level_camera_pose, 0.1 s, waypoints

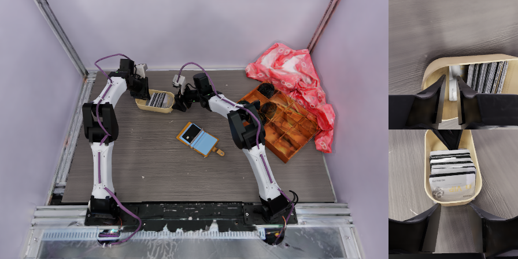R -106 924 668, -89 40 24, 26 1 96, 50. L -251 941 714, 32 84 44, 95 -26 -19, 19. Camera 966, -1 87 49, 100 2 0
R474731417411540524526501596050 L437735428532584544595474481019

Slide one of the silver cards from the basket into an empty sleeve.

R473731417411540523526501597050 L436736428530585543595475483019
